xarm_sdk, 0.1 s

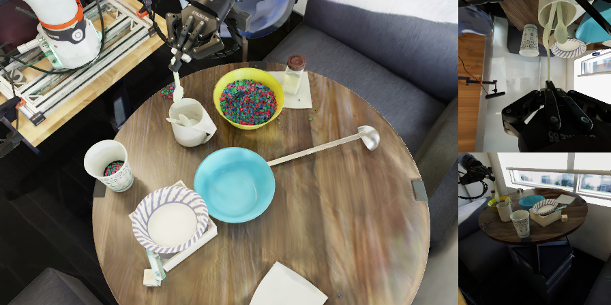R 506 -8 250, 13 -90 -41, 99 16 -5, 3. Camera 890 -287 786, -30 34 -89, 75 67 0
arm.set_servo_cartesian([506.4, -7.7, 250.0, -173.5, 65.9, 105.4])
arm.set_gripper_position(25)

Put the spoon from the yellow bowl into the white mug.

arm.set_servo_cartesian([506.7, -10.4, 201.7, -177.7, 66.9, 102.8])
arm.set_gripper_position(3)
